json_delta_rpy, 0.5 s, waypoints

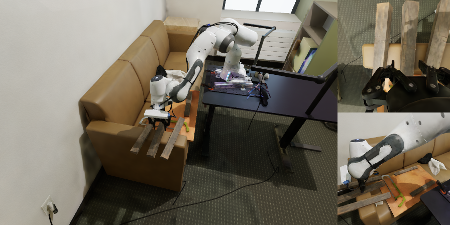R 402 656 308, -7 19 -98, 100 2 -6, 70. Camera 151 1418 1197, 18 -71 -68, -97 -25 0

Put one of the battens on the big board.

{"arm": {"position": {"x": 11.1, "y": 0.5, "z": -7.9}, "rotation": {"roll": 0.3, "pitch": -0.8, "yaw": -1.6}}}
